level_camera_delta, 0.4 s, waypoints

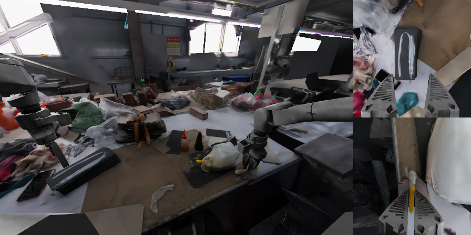R 395 563 481, 0 100 0, -28 0 96, 18. L -532 414 409, 1 100 0, 84 -1 -54, 119. Base. Camera 587, 0 45 90, 100 0 0

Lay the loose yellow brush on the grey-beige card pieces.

R499502499500500500482 L500500500500500500501 B500500500
